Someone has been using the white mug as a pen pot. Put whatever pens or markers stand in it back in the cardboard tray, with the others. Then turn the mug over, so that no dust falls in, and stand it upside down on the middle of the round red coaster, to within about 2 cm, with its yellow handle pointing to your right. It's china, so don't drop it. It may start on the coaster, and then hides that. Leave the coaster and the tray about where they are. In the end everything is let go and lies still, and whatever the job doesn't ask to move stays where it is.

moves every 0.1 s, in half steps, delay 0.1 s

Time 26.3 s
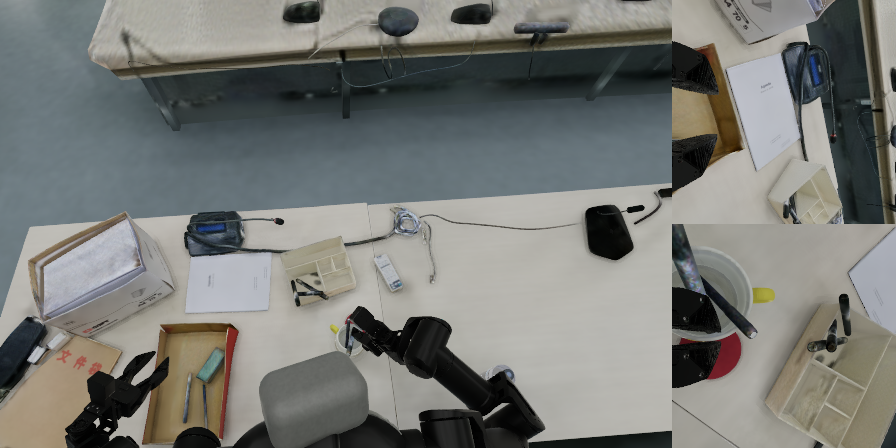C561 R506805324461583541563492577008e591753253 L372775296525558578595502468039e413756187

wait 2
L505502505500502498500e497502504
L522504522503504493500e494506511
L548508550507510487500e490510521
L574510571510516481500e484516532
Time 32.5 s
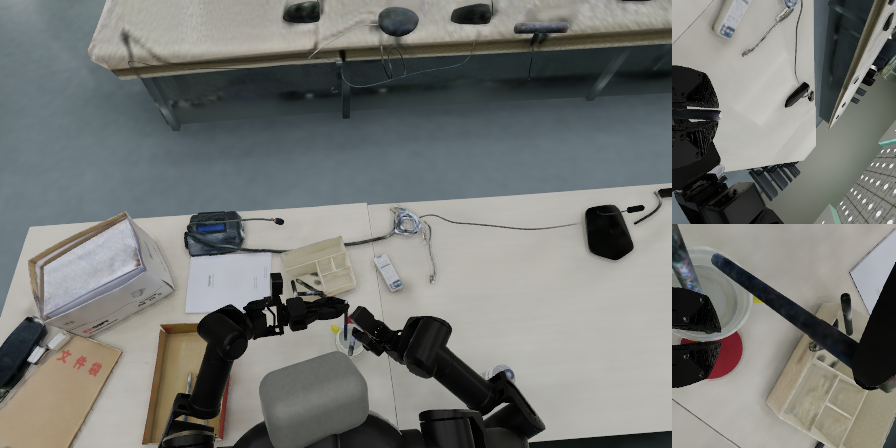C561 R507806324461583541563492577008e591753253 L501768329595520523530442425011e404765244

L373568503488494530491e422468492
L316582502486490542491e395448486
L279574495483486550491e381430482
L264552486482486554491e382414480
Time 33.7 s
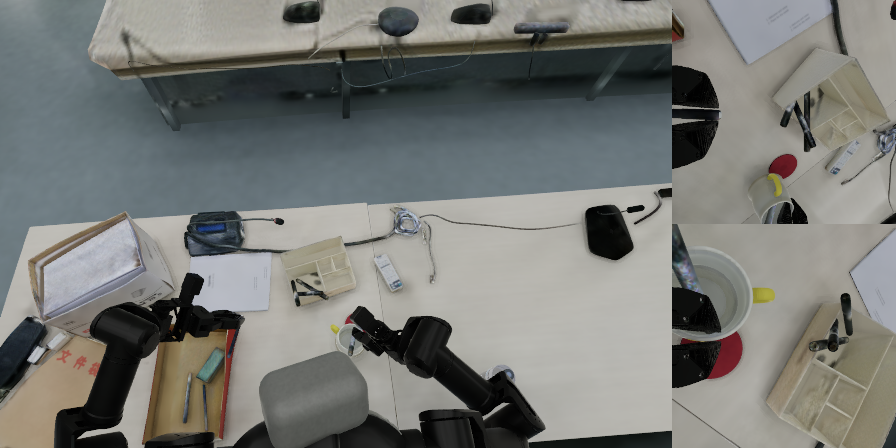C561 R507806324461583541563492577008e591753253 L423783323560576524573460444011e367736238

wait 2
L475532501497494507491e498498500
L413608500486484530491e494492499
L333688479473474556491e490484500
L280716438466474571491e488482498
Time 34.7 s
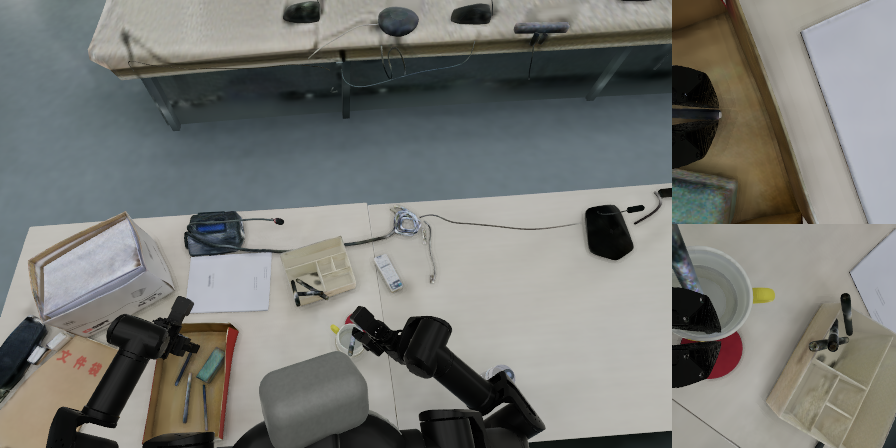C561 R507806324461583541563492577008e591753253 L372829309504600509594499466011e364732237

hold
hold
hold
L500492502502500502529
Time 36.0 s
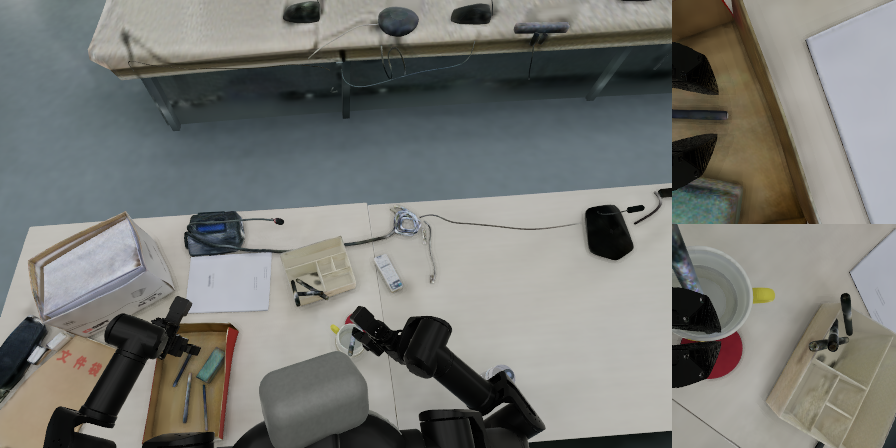C561 R507806324461583541563492577008e591753253 L371826310504599510594500467039e364731237

L525494507505496497500e501502496
L535488511505494493500e503504496
L542484514506492491500e503506496
L546478515508490491500e503508494
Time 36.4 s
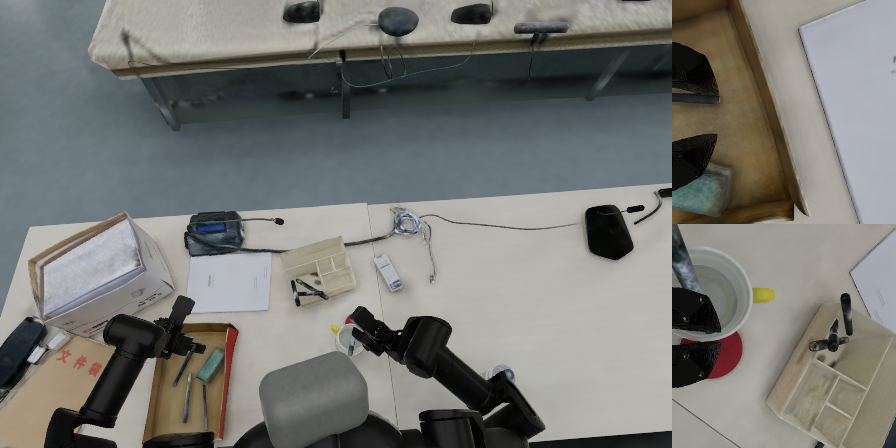C561 R507806324461583541563492577008e591753253 L377825312507599513595497470039e364732237

L550472514508490491500e503508493
L551466512506490489500e503508493
L549462511506490489500e503508493
L543460510506490491500e503508493
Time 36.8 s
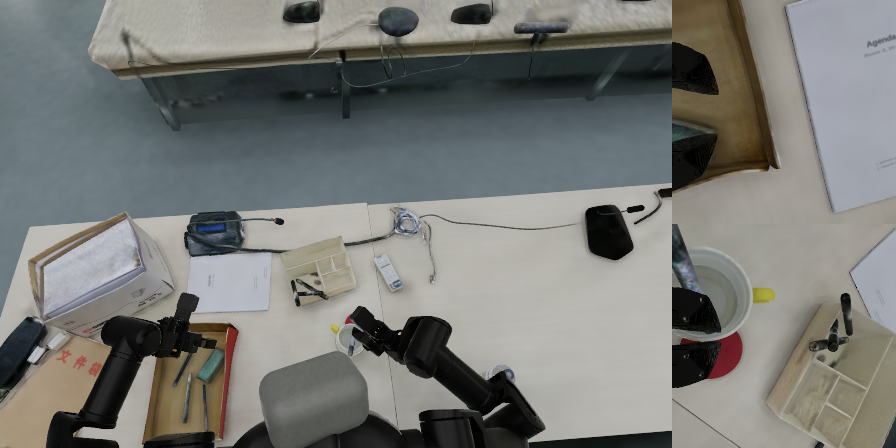C561 R507806324461583541563492577008e591753253 L389817314514597519597490478039e365733236

L539458507505490493500e503508493
L531460506505492493500e503506493
L524466504503494493500e503506494
L516474503503496496500e503504496
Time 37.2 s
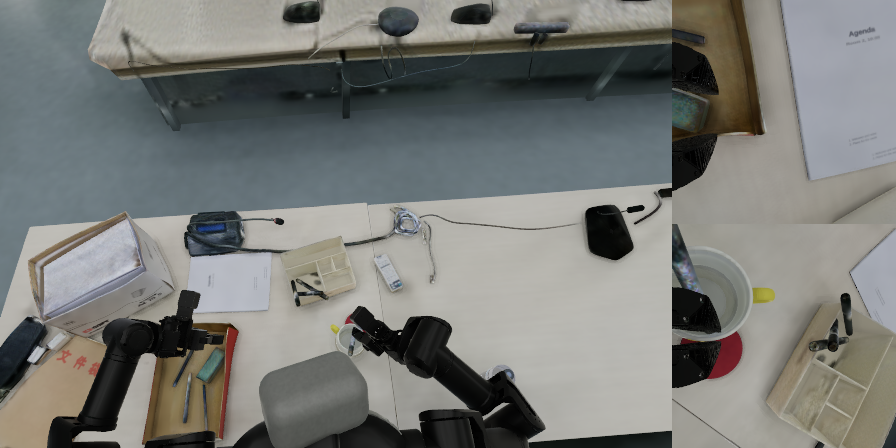C561 R507806324461583541563492577008e591753253 L396810315518596522597486482039e365734235

L510486502e501502496
L504496501e500500498
hold
hold
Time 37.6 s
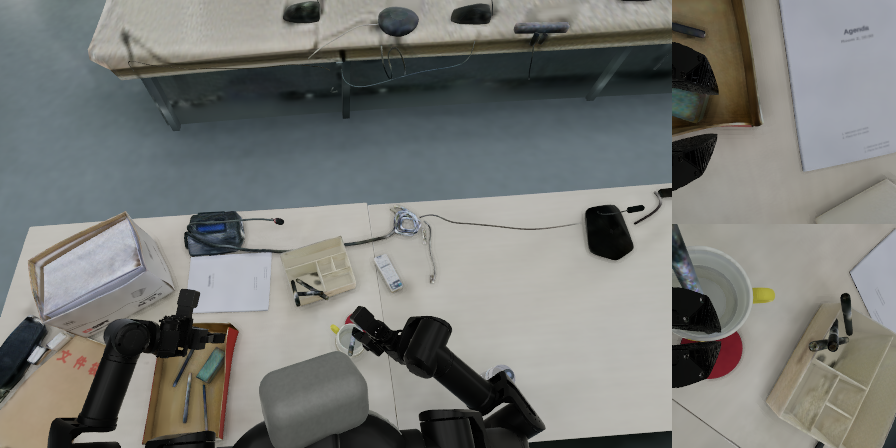C561 R507806324461583541563492577008e591753253 L398808316518595523598485483039e366735234

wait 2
L523504498500498492500e505508495
L578514494500492478500e517528487
L651522486496486457500e535554476
L709520472491476439500e556574464
L739504463481466425500e577586449
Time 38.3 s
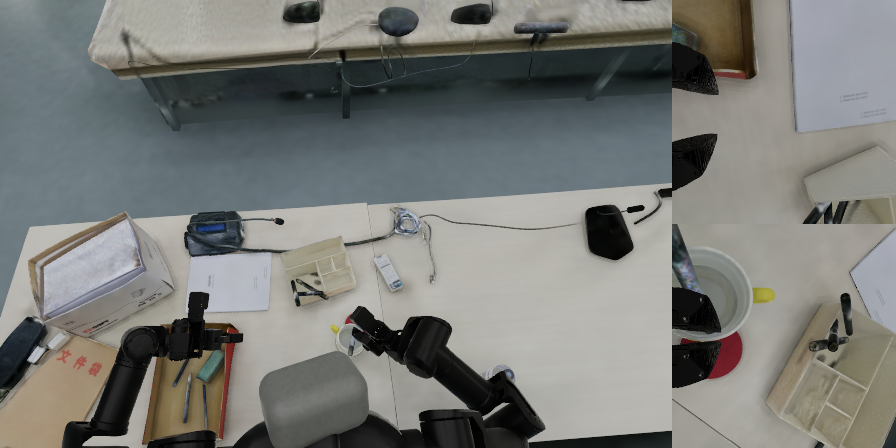C561 R507806324461583541563492577008e591753253 L419809315537589525593464492039e371742231

L745482454469456417500e593588436
L726460455457450415500e608580425
L698448452444450416500e617566416
L665444456437452423500e619550417
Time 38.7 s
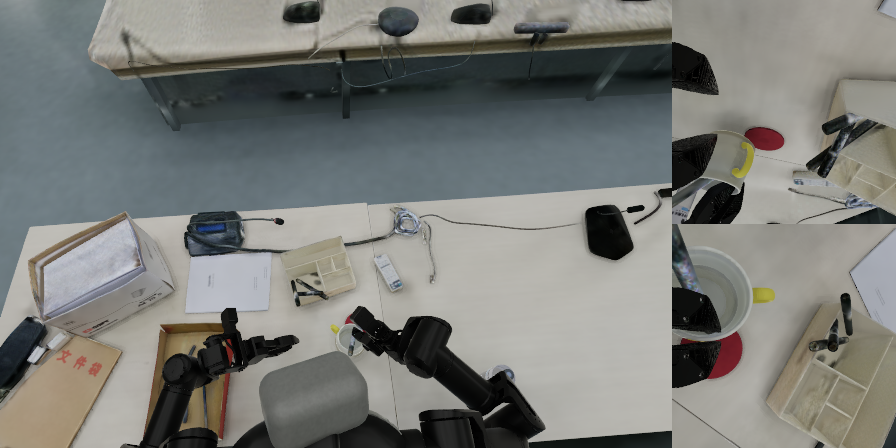C561 R507806324461583541563492577008e591753253 L465803308574562526554422532039e389758219

L632446460436460431500e612530421
L603450462442470440500e600516433
L571462471456480455500e577506449
L542476481473490472500e549502468
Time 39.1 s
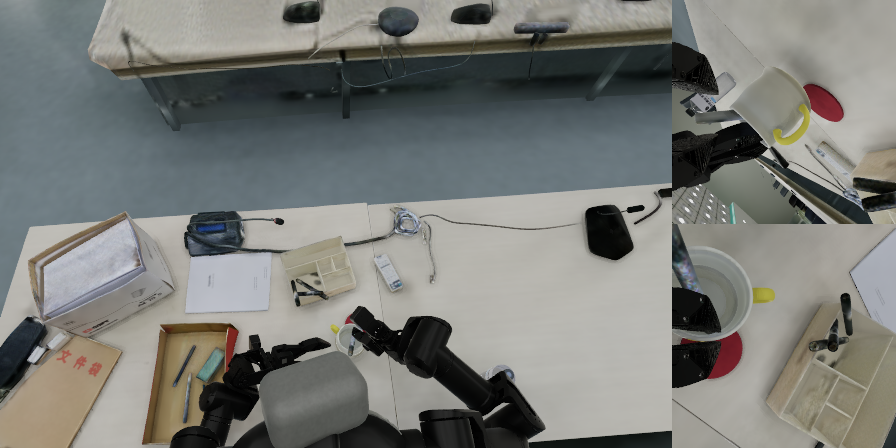C561 R507806324461583541563492577008e591753253 L490793301590535528504432573039e410764205

L518490491488496490500e521500488
L504498499
hold
hold
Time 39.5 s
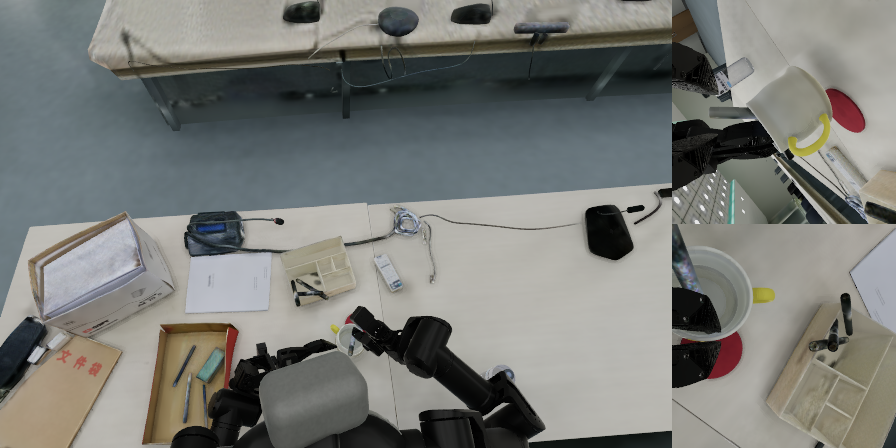C561 R507806324461583541563492577008e591753253 L493791300591530528496438579039e415765202

hold
L524508504e515506507
L568520515e541516520
L582516519e550518526
L549502509e528510515
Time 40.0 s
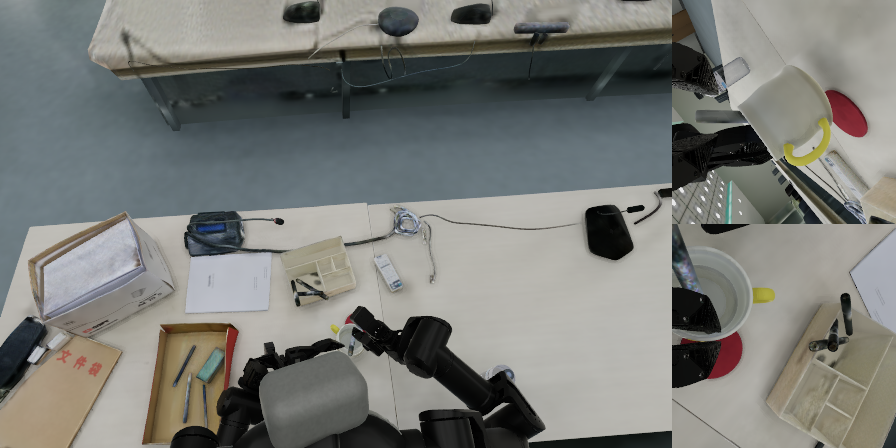C561 R507806324461583541563492577008e591753253 L503794302591530528496439579039e419766204

L513498505
hold
hold
hold
L502500502500500500462
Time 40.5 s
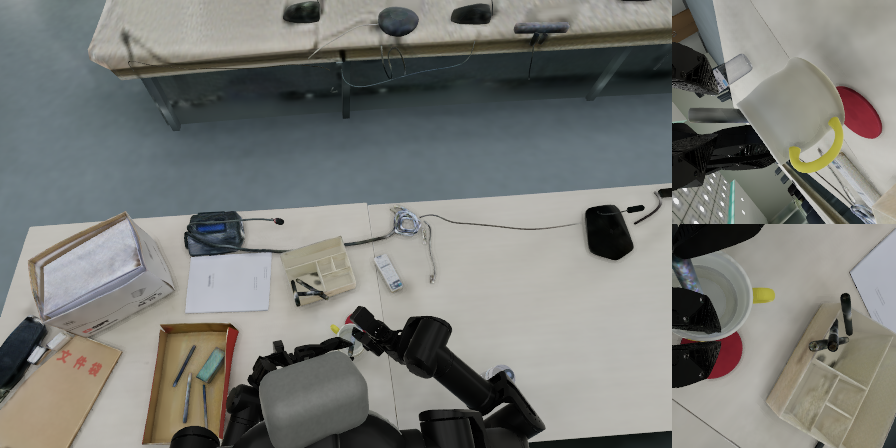C561 R507806324461583541563492577008e591753253 L505793302591530528496439579039e422767205

L504500503500500500462
L504500503500500500472e474500507
L502500500500500500485e474498507
L501502496502502500485
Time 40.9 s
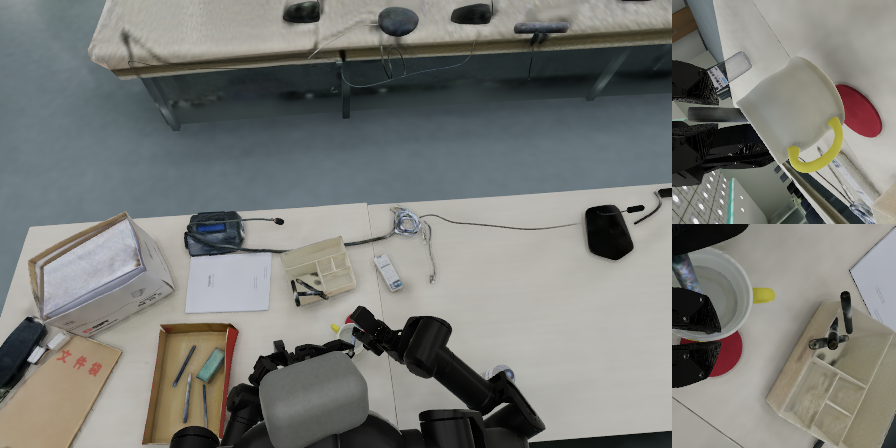C561 R507806324462583541563491577008e591753253 L506794303591529528495439579017e420767206

L500500498500500500485
hold
hold
hold
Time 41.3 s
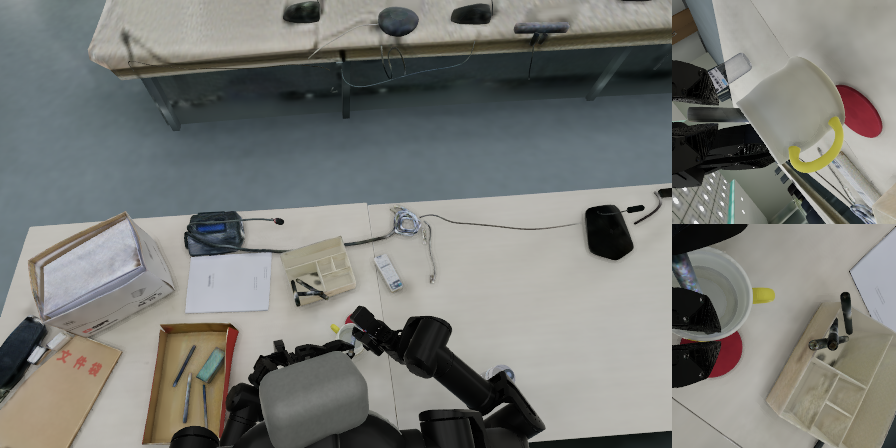C561 R507806324462583541563491577008e591753253 L506794303591530528496439579017e419767206

hold
L496488497e497498495
L490460490502498500490e496492479
L480424478504498503490e495484460
L471398468e494478448
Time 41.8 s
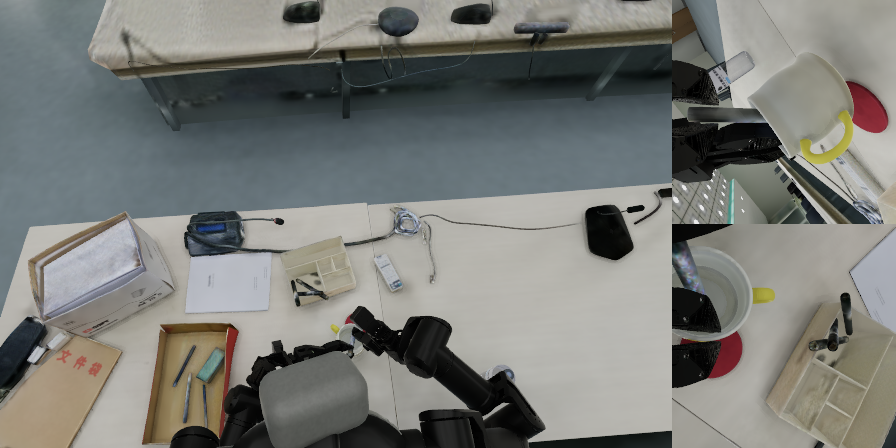C561 R507806324461583541563492577008e591753253 L504788301591530529496438579017e419766204

L469388462504498503490e494474446
L472402462506498503490e493474450
L483434472e496482467
L490474486e497490485
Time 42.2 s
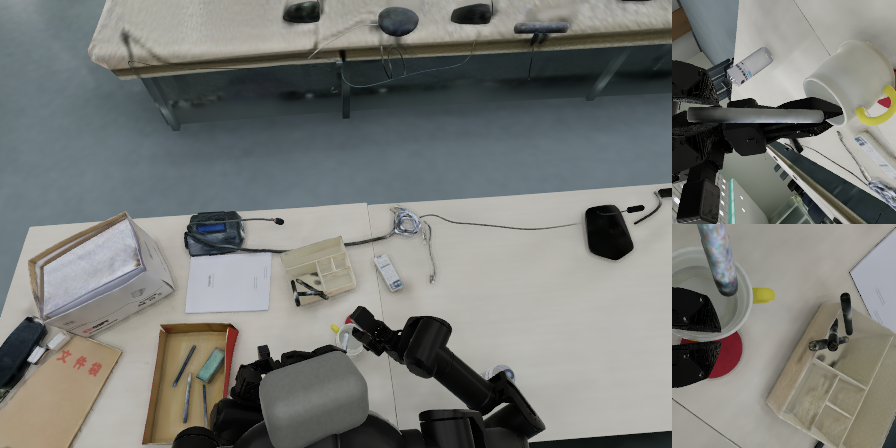C561 R507806324461583541563492577008e591753253 L499767294590531530496436577017e418762195

L496496497
hold
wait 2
L486510508501496504490e499496494
L450534525507484516490e497490483
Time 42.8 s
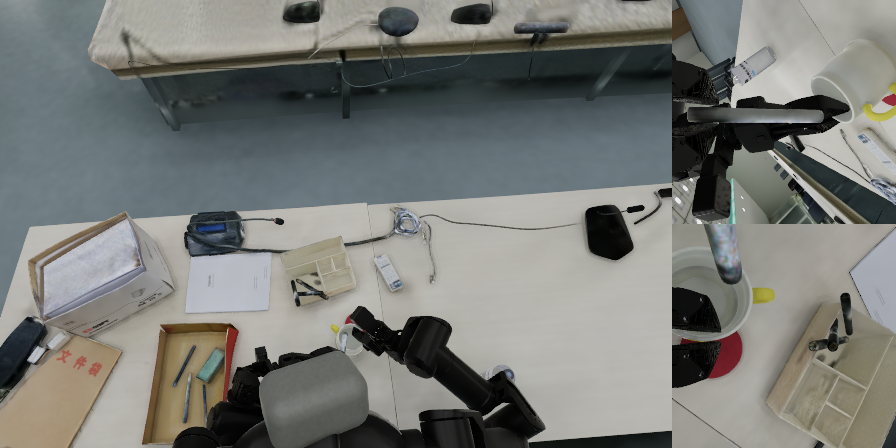C561 R507806324461583541563492577008e591753253 L498767294590531531496436577017e417761193

L402562547514472533490e494480468
L352586552517466548490e492470458
L309596543519464561490e489462449
L278602523519466573490e486452442
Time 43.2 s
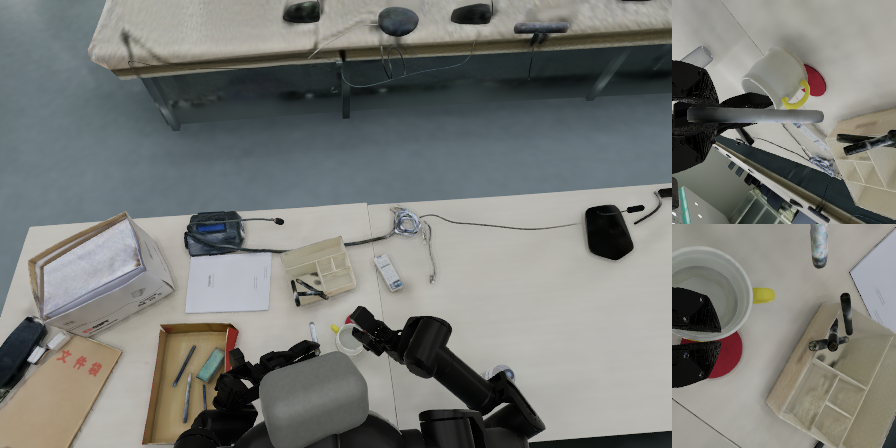C561 R507806324461583541563492577008e591753253 L476781303571549551501427569017e416756187

L265592496516474578490e486446442
L264576468508484577490e488444445
L281558451502490574490e489446451
L307542443498494565490e492448458
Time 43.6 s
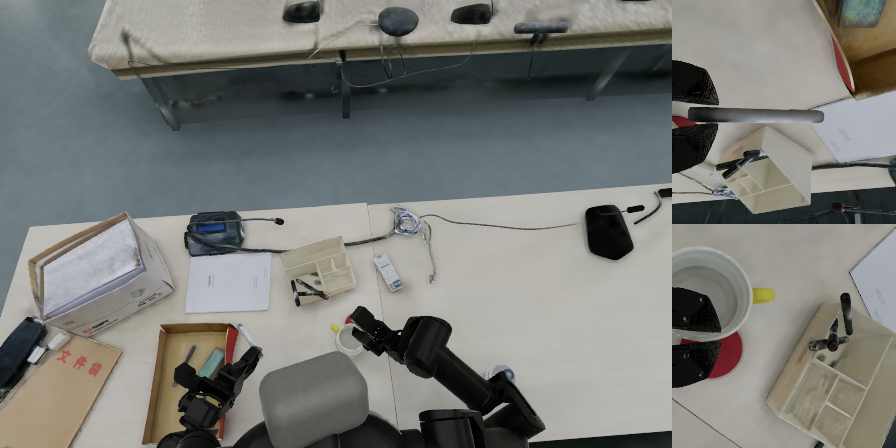C561 R507806324461583541563492577008e591753253 L424800300523572566535431563017e413746175

L356524444495500548490e494458468
L409510463494500529490e495474481
L463504483498500512490e500490492
L493502497
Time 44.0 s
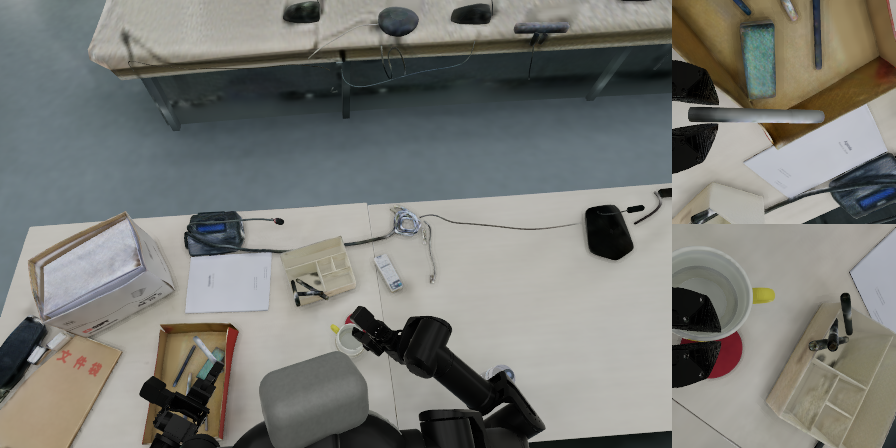C561 R507806324461583541563492577008e591753253 L405803293506577564550442564017e412739171

hold
hold
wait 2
L489512492497498504490e507500497
L461546468493498513490e516498493
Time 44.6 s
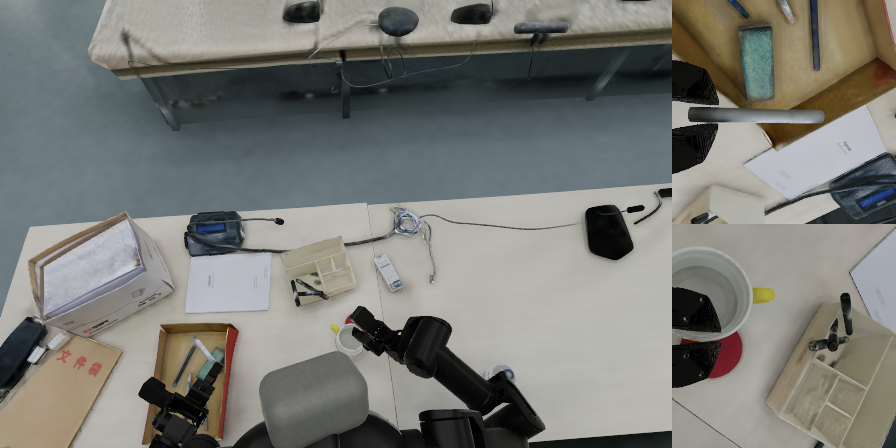C561 R507806324461583541563492577008e591753253 L404803292506577564551443564017e412739170

L435582437486498520490e525494488
L426604409479498523490e529492487
L437596405480500519490e527492489
L463568428484500509490e518494493
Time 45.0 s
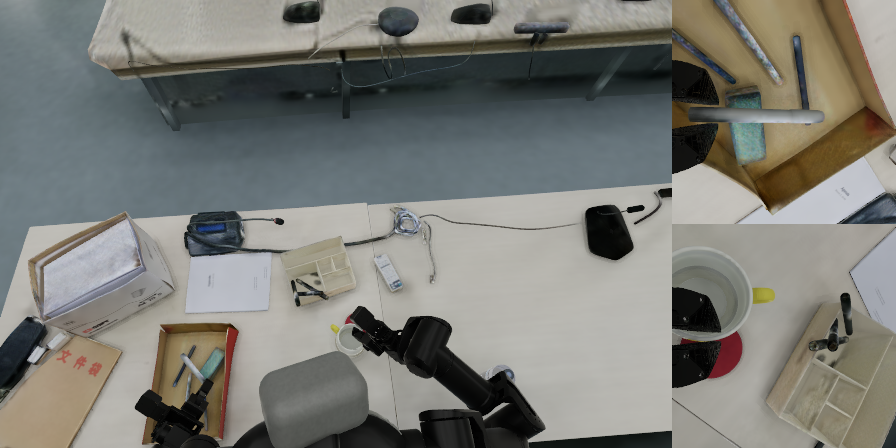C561 R507806324461583541563492577008e591753253 L391819279494582556558457569017e416738169

L484528466491500502490e507498497
L497506493
hold
hold
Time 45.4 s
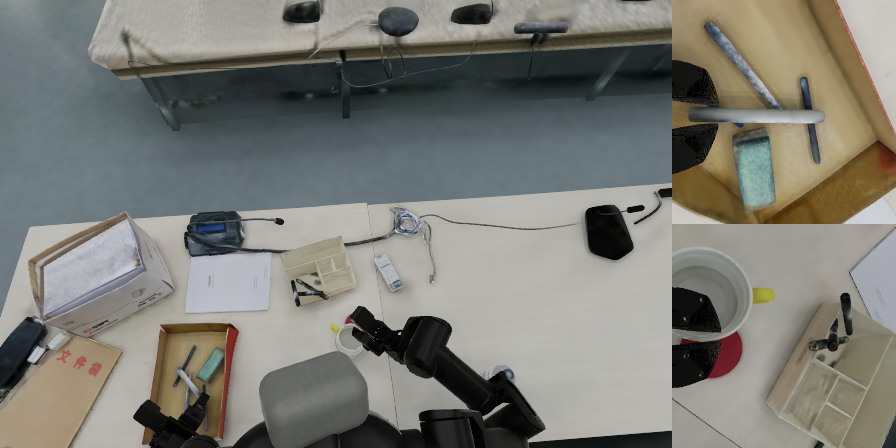C561 R507806324461583541563492577008e591753253 L388825272492585552560463571017e418738168

hold
hold
L500498500500500500540
L500496500500500500540
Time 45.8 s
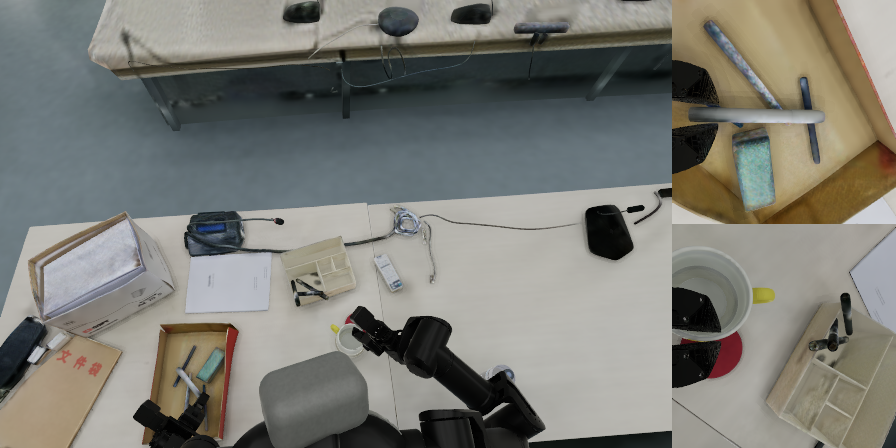C561 R507806324461583541563492577008e591753253 L388825273492585552560463571019e418737168

L500486502500500500540e469472490
L501478504500500500540e458462486
L506476501500502502540
L509474504500502500530
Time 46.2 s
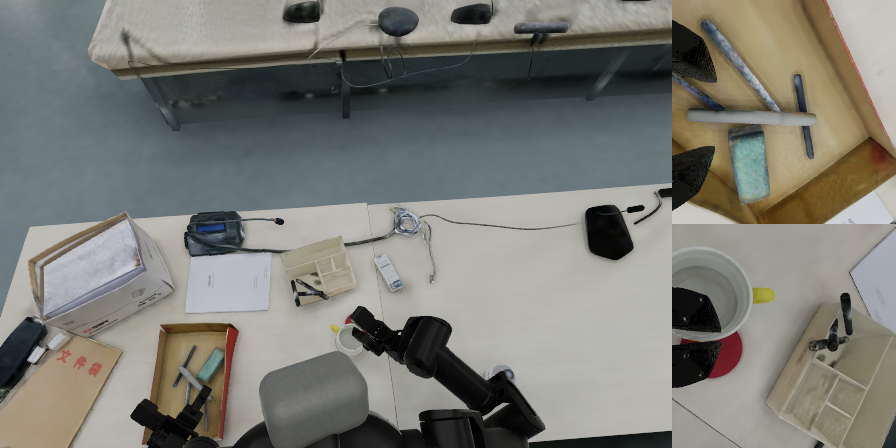C561 R507806324461583541563492577008e591753253 L387822273491585552559462571070e413734166

L507472507500500500516e469472494
L503470507500500502505e462468495
L509474504
L509474506
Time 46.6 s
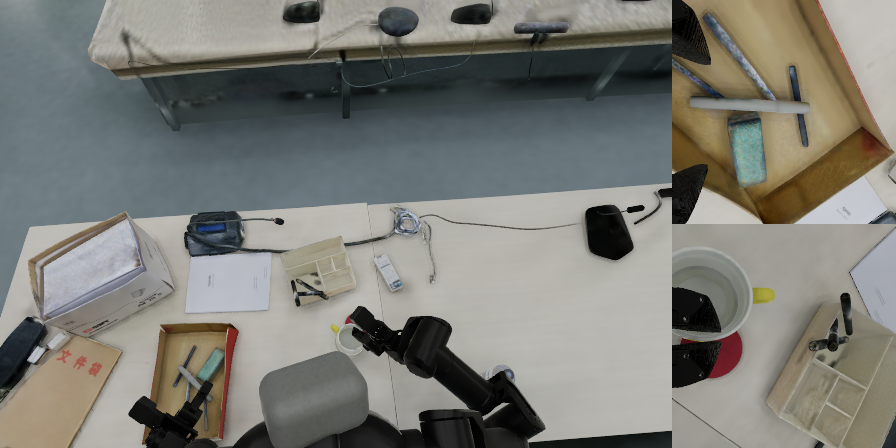C561 R507806324461583541563492577008e591753253 L389816275491585552559462571093e409729165

L503470507
L503474507e474478499
L503476507e471478501
L509476508
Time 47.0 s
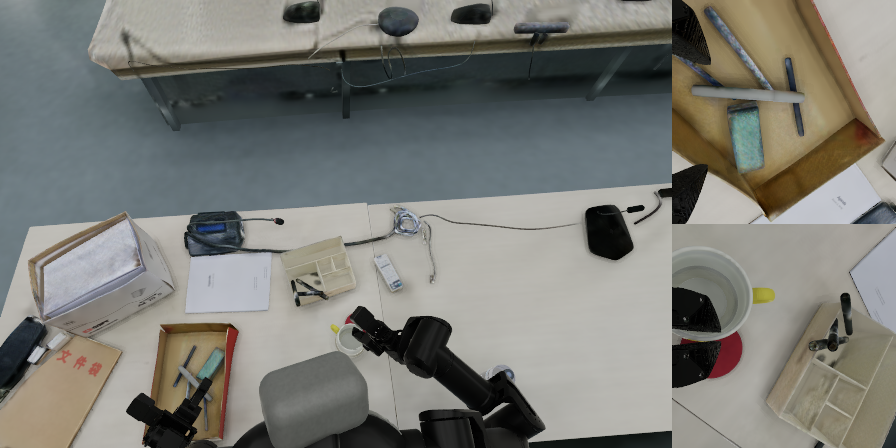C561 R507806324461583541563492577008e591753253 L389811276491585553559462571093e406727165

L508472510
L504472511
L504472511
L504472511
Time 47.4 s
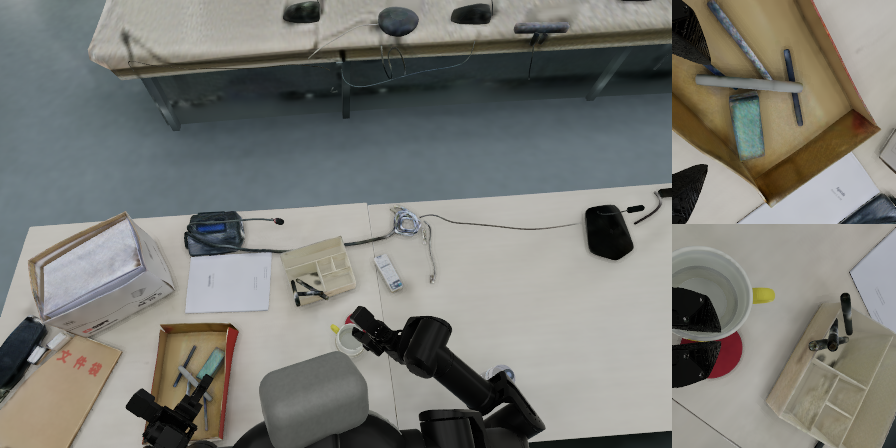C561 R507806324461583541563492577008e591753253 L391806278492585552559462571093e404725165

L504470513e479490504
L504470513e479490504
L503482507
L502494502
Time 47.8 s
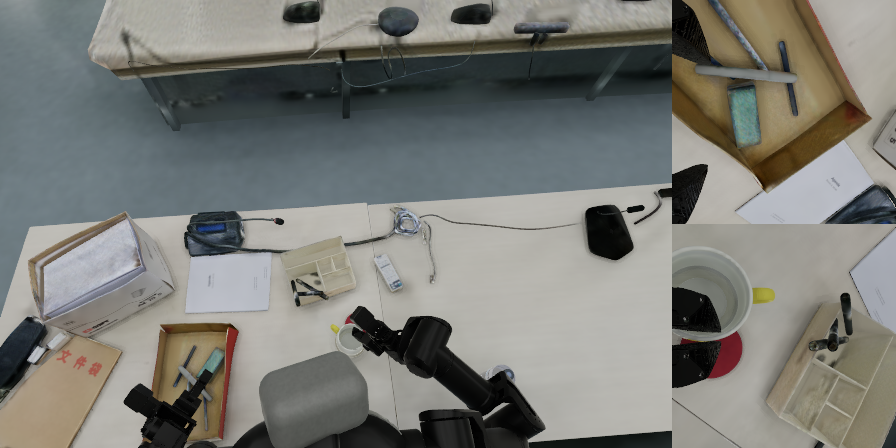C561 R507806324461583541563492577008e591753253 L392800281491585552559462571093e401724166

hold
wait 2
R486504489497502506494e493506493
R447512466485504524494e483520470
R399516432469510547494e466534443
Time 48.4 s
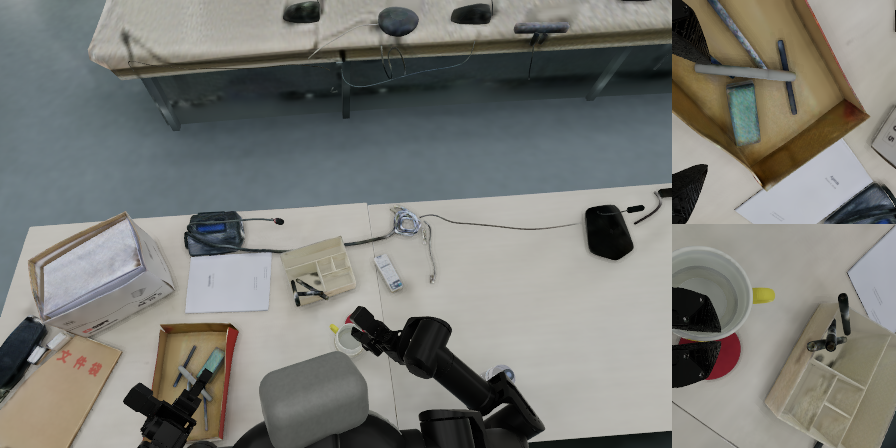C561 R504806323458582540564495577008e590754250 L392800281491585552559462571093e401724166

R372510413457518565494e450542411
R368494414449528576494e438540387
R388480434446540581494e429528367
R425474466448552582494e426510354
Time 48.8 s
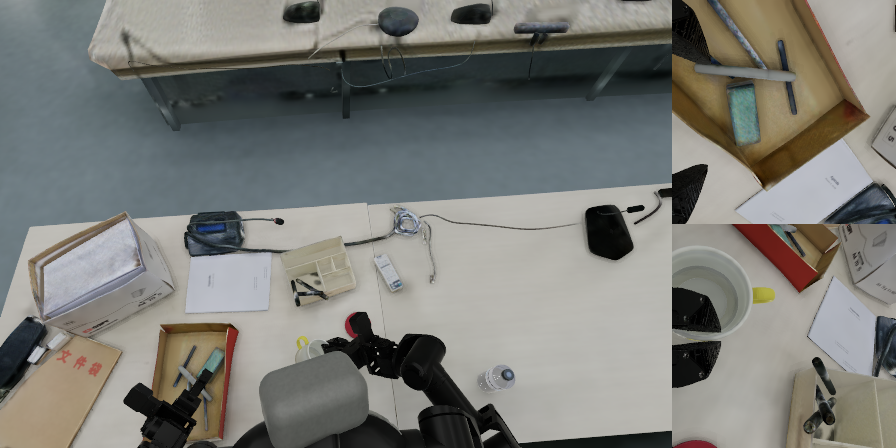C561 R478804308427563527564548560007e580761233 L392800281491585552559462571093e401724166

R476488489452560572494e426490354
R520506504458564561494e428474364
R550524505465560546494e436464384
R557534501472550531494e451466413
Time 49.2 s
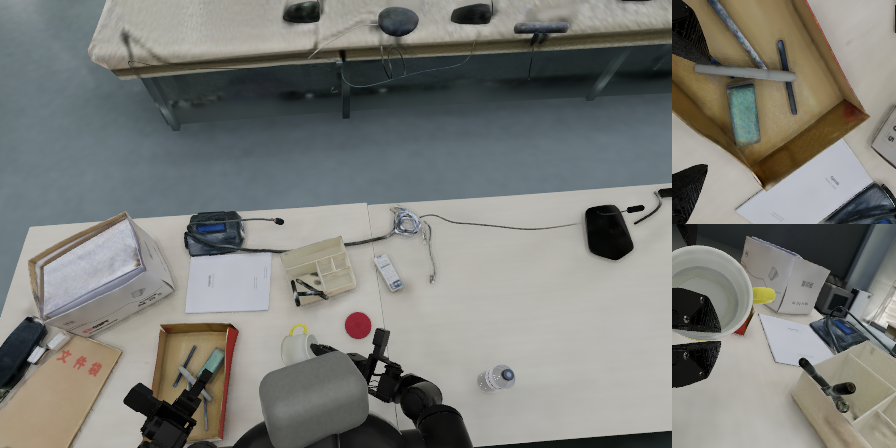C561 R474800308418533547544588516007e566760207 L392800281491585552559462571093e401724166

R542528496483530517494e469476447
R516512493492512509494e486488479
R503500496
hold
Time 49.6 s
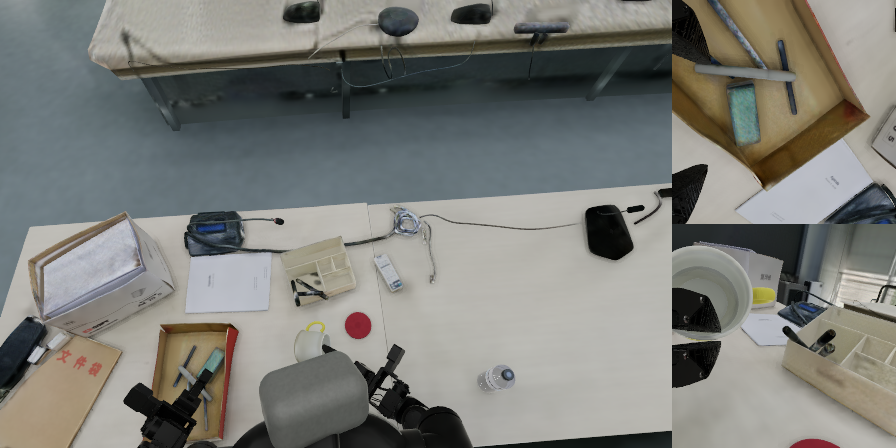C561 R482805308425530559536593499007e560755197 L392800281491585552559462571093e401724166

R496498497
R496498497
R496498497
hold
hold
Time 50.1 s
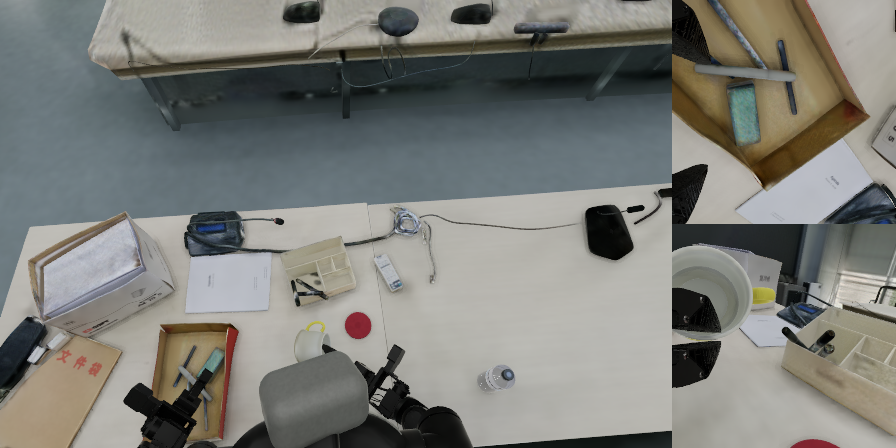C561 R481804308425529559535594499007e560755197 L392800281491585552559462571093e401724166

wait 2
L511504504501500494500e498502502
L546514515506502481500e501510504
L592526530515504466500e509522506
L635528542521504451500e515532509
L668522546524502439500e518540512
